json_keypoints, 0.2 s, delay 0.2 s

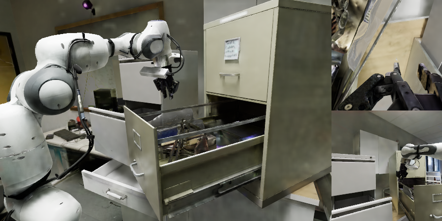R 590 -66 434, 31 10 -94, 5 99 12, 35. Camera -168 -551 589, 81 54 -24, 54 -84 -5
{"arm": {"points": [552.7, -77.3, 547.3, 589.0, -92.8, 430.8, 591.7, -38.7, 437.2]}}

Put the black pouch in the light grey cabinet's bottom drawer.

{"arm": {"points": [530.6, -135.4, 540.1, 562.0, -149.9, 421.9, 574.0, -97.0, 431.5]}}
